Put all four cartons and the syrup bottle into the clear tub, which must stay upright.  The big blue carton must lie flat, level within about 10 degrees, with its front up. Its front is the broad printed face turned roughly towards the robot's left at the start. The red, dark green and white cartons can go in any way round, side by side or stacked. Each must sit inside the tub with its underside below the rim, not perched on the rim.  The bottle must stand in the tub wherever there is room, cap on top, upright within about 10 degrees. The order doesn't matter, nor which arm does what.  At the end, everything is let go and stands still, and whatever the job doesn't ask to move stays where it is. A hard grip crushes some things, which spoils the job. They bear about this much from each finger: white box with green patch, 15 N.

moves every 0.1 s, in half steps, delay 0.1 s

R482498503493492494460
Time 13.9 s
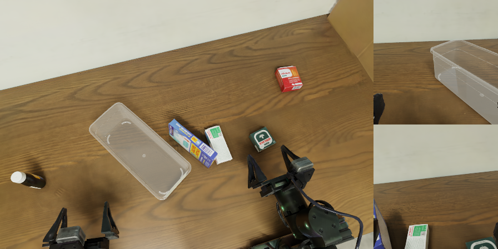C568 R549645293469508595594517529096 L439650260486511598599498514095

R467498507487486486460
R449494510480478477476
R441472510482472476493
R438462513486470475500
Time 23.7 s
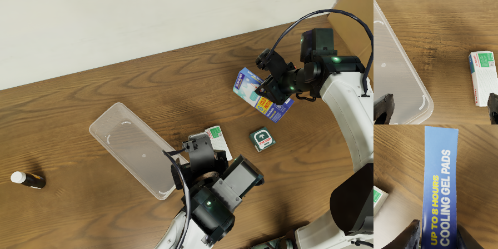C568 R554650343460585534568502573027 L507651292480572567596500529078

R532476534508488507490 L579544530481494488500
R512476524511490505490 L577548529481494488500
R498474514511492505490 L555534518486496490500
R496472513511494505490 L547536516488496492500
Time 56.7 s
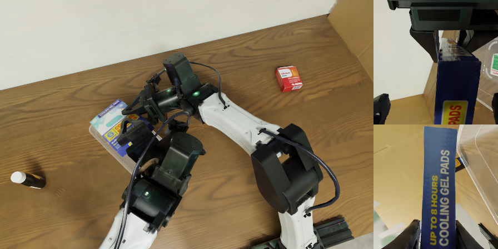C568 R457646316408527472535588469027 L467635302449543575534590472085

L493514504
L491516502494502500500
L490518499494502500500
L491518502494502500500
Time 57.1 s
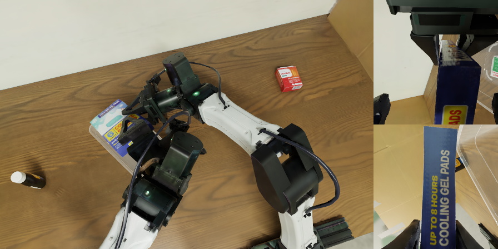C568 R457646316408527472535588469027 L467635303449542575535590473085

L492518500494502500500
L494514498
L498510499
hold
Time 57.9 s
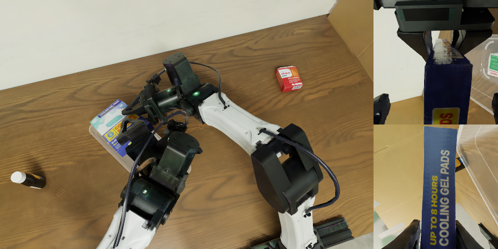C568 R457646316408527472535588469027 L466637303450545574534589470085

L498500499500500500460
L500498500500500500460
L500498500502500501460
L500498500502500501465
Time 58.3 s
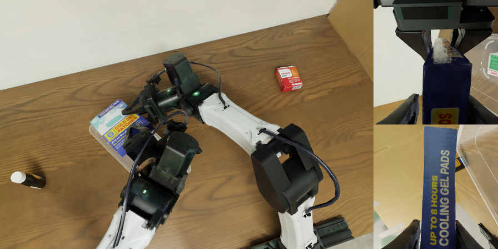C568 R457645316408527472535588469027 L466638303450545574534589469027

L500496500502500501474
L500496500500498500474
L500496500500500500474
L500494500
L500496500
L500496500
L500496500
L500496500
L500496500
L500496500
L500496500
L500496500
L500496500
L500496500
L500496500
L500496500
R500500500500500500540 L500496500
R500500500500500500540
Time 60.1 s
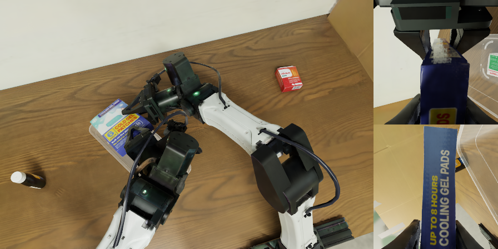C568 R457645316408527472535588469036 L466638303450545574534589469027

R499502502500500500533 L500496500
R499506504501500498505 L501494502
R499508504 L501494502
R498506506 L501494502
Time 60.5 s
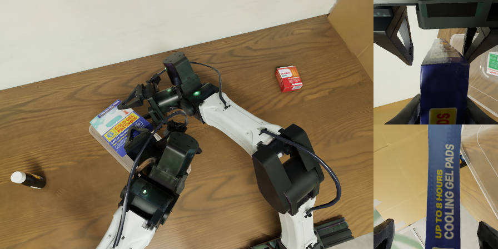C568 R458645315408527471536588468069 L466638302450545574534589468027

R498504508 L499494502
R496504507 L499496502
R516482511506502502500 L499496502
R535458517509504505500 L501496502
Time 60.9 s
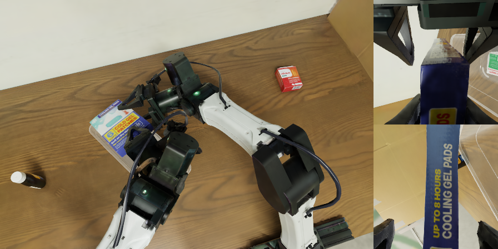C568 R458645315408527471536588469069 L466638302450545574534589468027

R546444520510504507500 L499496502
R564432525512504508500 L500496500
R574438524512500508500
R580460519516498503500 L500496500
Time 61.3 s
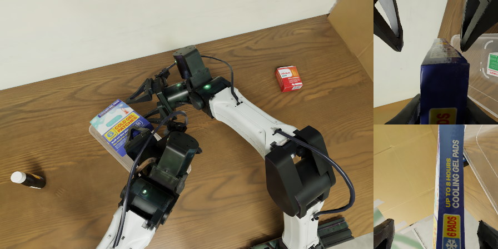C568 R467639318408528474536588468069 L466638303450545574534589469027

R581472516523496499500 L500496500502498501490
R579484507535492494500 L498506501
R576488504547490491500 L494518500501496502490
R577500502552490486500 L490534497496494505490
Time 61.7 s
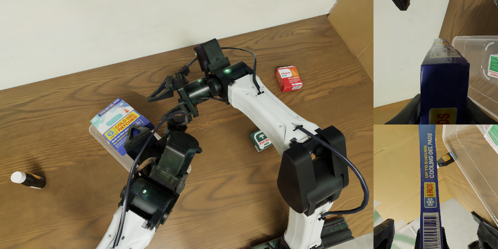C568 R481640318411536472544585469069 L466637304451544576535589471027

R579512502553490482500 L486550492491494510490
R557510506543492488500 L486552490489494509490
R558514507542492485500 L486552490489494509490
R569520500536494477500 L486546490489494509490
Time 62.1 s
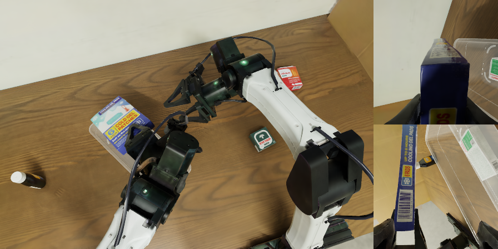C568 R490642317415548476551585488069 L466638304451543575535589472027

R583526495537494473500 L486542490489496507490
R592532494538494470500 L488542490489496507490
R592540492534494468500 L488542490489496507490
R593544490533494466500 L492534493492496506490
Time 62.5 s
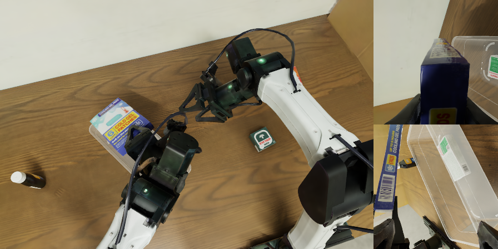C568 R503643316423562484562578504069 L465641303449544574534589470027

R595546490531494465500 L493520494495496503490
R595544488529494465500 L495508496
R596542487529494465500 L497502497
R596544487527494464500
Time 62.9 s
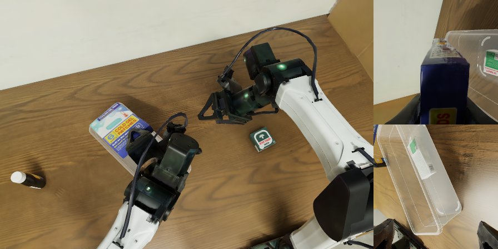C568 R516648315434575493573566518069 L465643303447545572533589469027

R596542487529494465500
R597544491529494465500
R597542489527494464500
R598542487527494464500
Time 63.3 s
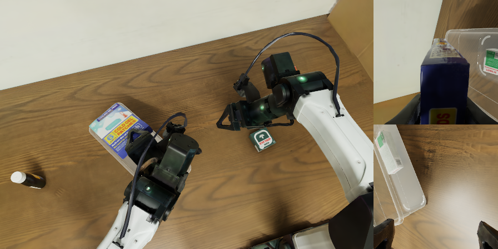C568 R530652313446584504581550529069 L464643302447545572533589469027

R598542487526496462500
R598542485526496462500
R598542485523496463500
R599544483523496463500
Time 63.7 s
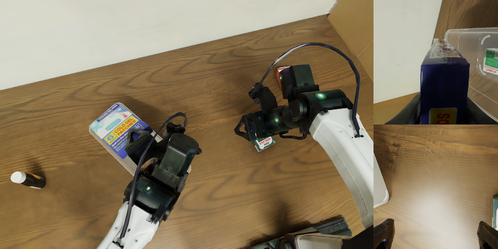C568 R543656312460590518587531538069 L464643302447545572533589469027

R592542484521496464500
R583538481518496468500
R570534483512496472500
R557536483507496477500
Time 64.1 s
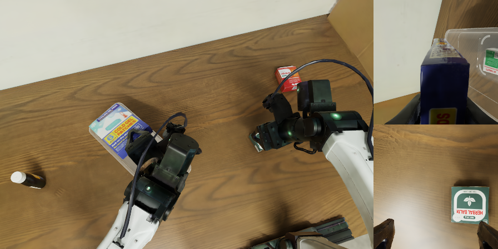C568 R555660311473591530589512543069 L464643302447545572533589469027

R544538486501496482500
R536538485498498485500
R529534486497500489500
R527532485497502491500
